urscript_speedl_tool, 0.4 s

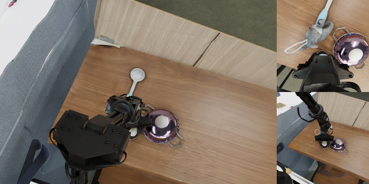R -17 866 304, 0 100 0, 99 0 11, 31. Camera 894, 0 90 43, 100 0 0

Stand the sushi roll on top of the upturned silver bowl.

speedl(in_tool([-0.001, 0.003, -0.039, 0.01, 0.00, 0.02]), a=5)
rq_move(255)
